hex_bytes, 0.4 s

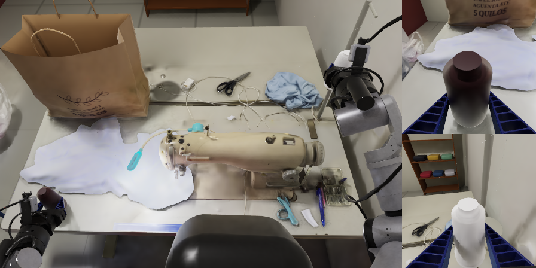R 399 628 703, 15 25 96, 99 1 -16, 49. L -529 950 431, -10 39 92, 99 0 11, 59. Camera 1021, -2 81 59, 100 3 0

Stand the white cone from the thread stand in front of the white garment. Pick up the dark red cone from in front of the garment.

74141F459A4D80776EEFA8C38FC73070C7EF85BD41
